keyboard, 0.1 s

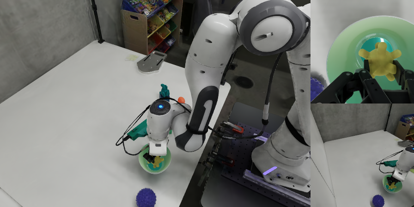R 1 823 396, -4 100 -4, 69 6 72, 42. Camera 892, 0 75 66, 100 0 0

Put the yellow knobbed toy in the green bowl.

> d1 x40
